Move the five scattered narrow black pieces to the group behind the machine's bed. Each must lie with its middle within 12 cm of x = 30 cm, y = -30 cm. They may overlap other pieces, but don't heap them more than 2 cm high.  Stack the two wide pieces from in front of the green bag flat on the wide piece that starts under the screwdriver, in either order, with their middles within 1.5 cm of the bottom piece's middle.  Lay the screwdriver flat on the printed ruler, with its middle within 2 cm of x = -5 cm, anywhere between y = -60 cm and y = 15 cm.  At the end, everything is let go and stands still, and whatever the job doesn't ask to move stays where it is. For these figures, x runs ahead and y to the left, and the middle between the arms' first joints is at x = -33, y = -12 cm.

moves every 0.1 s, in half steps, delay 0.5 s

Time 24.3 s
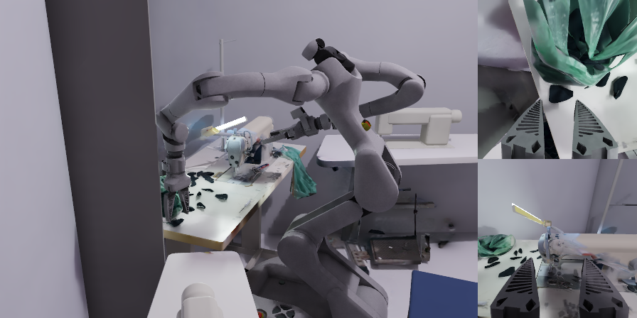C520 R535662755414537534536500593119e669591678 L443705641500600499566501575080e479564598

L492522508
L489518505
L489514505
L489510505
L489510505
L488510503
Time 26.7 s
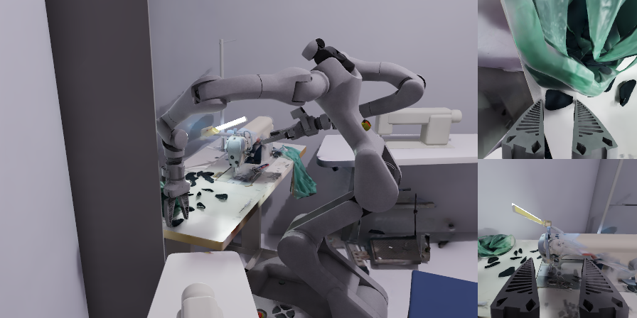C520 R535662755414537534536500593119e669591678 L442712643500600499566500575075e478567602

L500500500500500500495
L500500500500500500495
L500500500500500500495
L500500500500500500509
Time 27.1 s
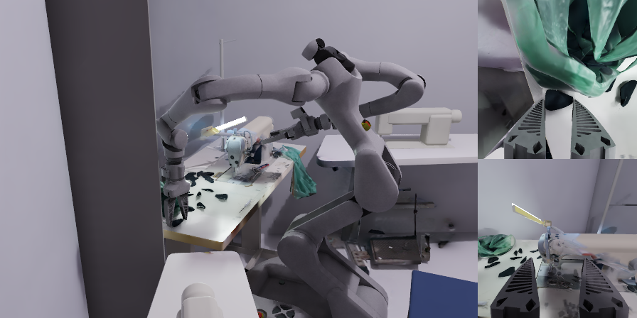C520 R535662755414537534536500593119e669591678 L442712643500600500566500576068e478568602

L513482495
L527464491500498500500
L539460510500494500500
L546462528500494500500
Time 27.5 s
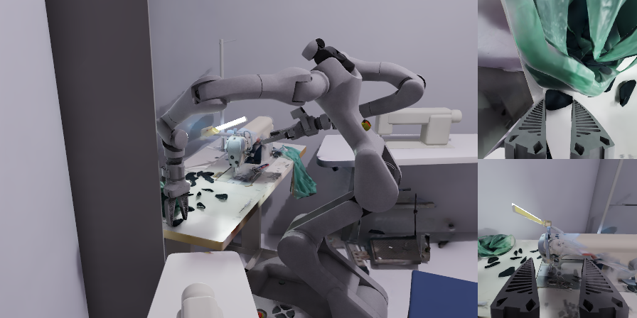C520 R535662755414537534536500593119e669591678 L442712643500600500566500575065e478567601

L544474549501494502500
L539484557
L539490562500496500500
L527494543e494504516
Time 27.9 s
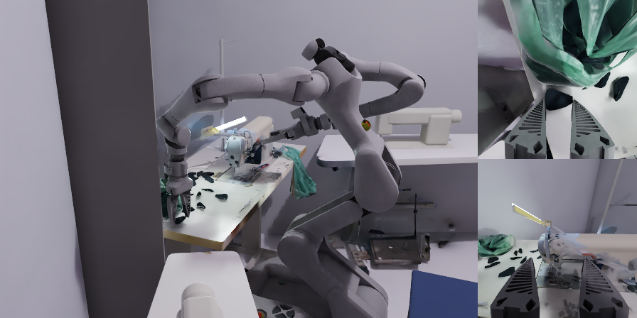C520 R535662755414537534536500593119e669591678 L446708643500600500565500576066e479565599

L525496544500496500500e495506519
L539502551499494498500
L543500562500494500500
L529500544
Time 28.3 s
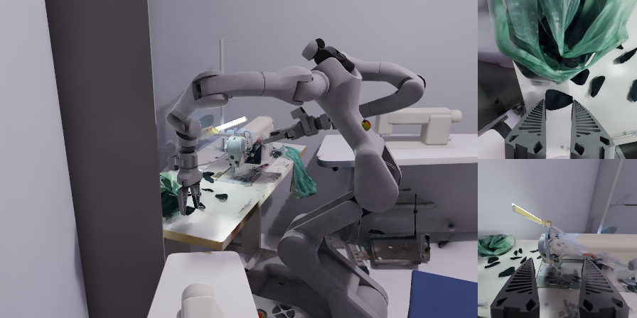C520 R535662755414537534536500593119e669591678 L455704652500600500561500579066e479563598

L529500544498498501500
L536500554498496501500e495486556
L542502565500496500500e496484564
L524496548
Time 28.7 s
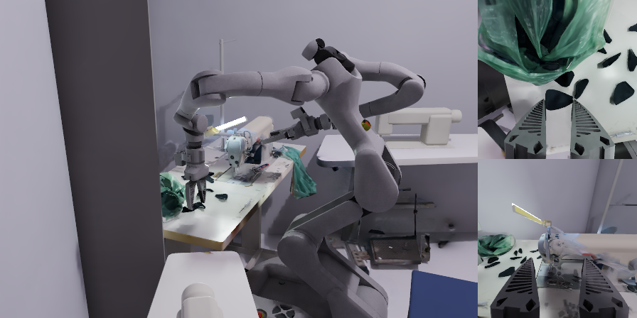C520 R535662755414537534536500593119e669591678 L461703662500600500558500581066e478563603

L526498548500496500500
L534502555500494500500
L541504563500494500500e503496564
L532504541e505490554
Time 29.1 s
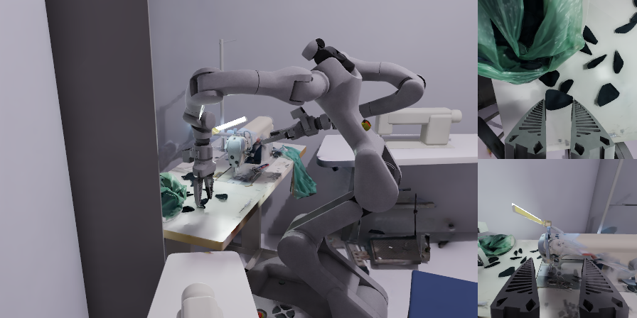C520 R535662755414537534536500593119e669591678 L468703674500600500555500583066e477562612

L528504547498494501500
L532506556500490500500
L533510553500488500500
L528512540497490499500
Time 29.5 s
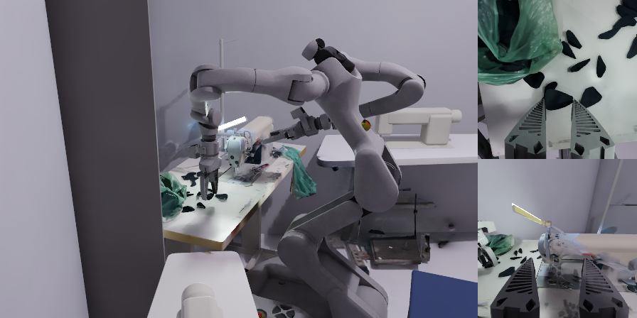C520 R535662755414537534536500593119e669591678 L473703683500600501552500585066e477561620

L522514532498490501500
L517516525500490500500
L516516517499492498500
L512512512497494499500
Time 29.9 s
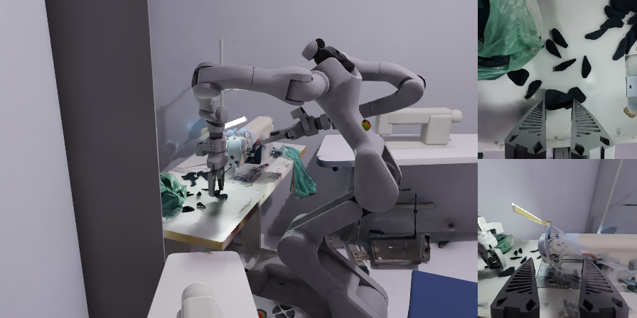C520 R535662755414537534536500593119e669591678 L480704695500600501547499588066e478562631

L508508510
L505510507
L503512501
L503512501
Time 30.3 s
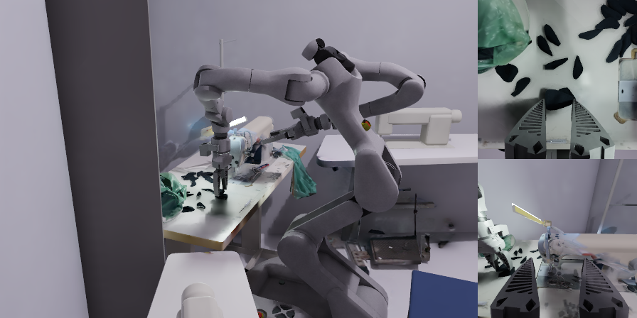C520 R535662755414537534536500593119e669591678 L483706700500600501542499591066e479564636

L503512501
L501514502
L499512503
L498508501
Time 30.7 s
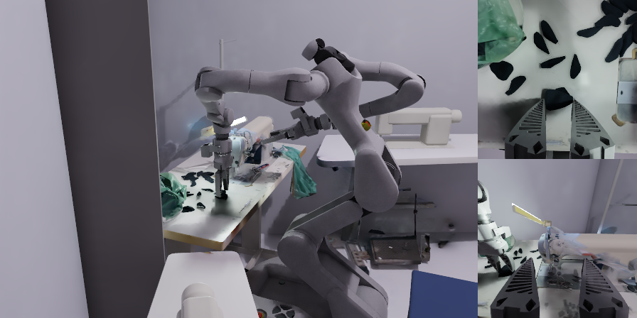C520 R535662755414537534536500593119e669591678 L485708702500600500540500592066e479566638

hold
hold
hold
hold
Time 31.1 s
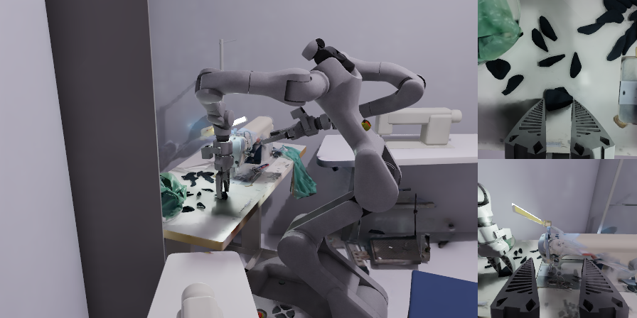C520 R535662755414537534536500593119e669591678 L485710702500600499540500592066e479568639

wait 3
L500498500500498500514
L500498500500498500512
L499486498500498500507
L498472494
L484466483500494500500
L471468473500492500500
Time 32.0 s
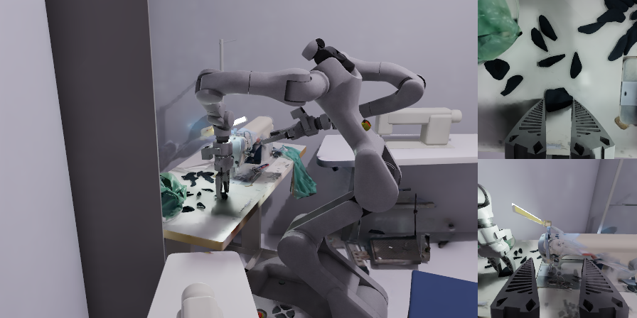C520 R535662755414537534536500593119e669591678 L485710702500600500539500592071e479568639

L457480459500488500500
L449488450500486500500e490498444
L447492446499486498500e491500443
L462496460499490498500
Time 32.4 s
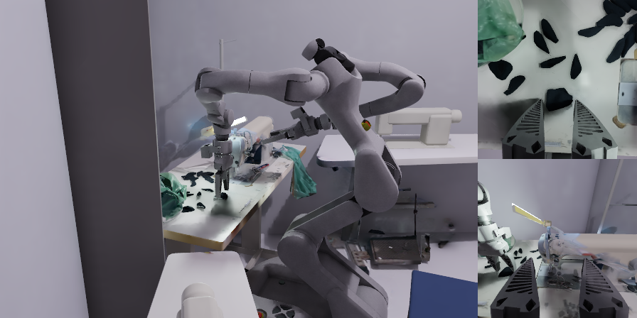C520 R535662755414537534536500593119e669591678 L483707701500600500538500592077e479566636

L460500460500486500500
L451500455500480500500
L443500452500476500500
L458500466500482500500
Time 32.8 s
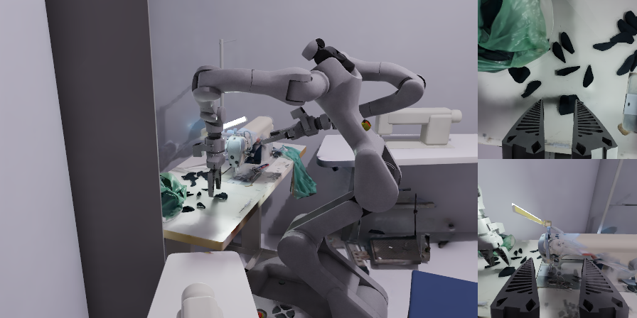C520 R535662755414537534536500593119e669591678 L474704693500600500530500595077e477564628

L467500473500478500500
L470502476502474499500
L471502473500476500500
L484502478499484498500
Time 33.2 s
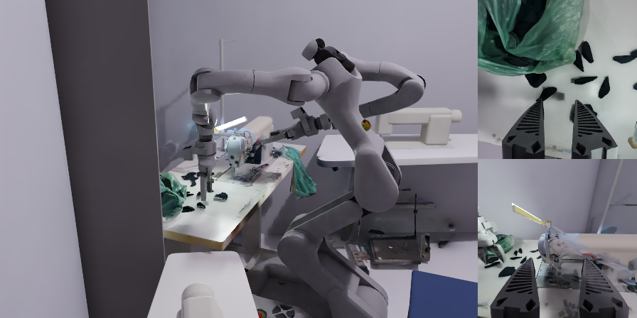C520 R535662755414537534536500593119e669591678 L465705685500600500519500598077e476564621

L490502482499486498500
L491504484499486498500
L492504486499486498500
L493502488499488498500
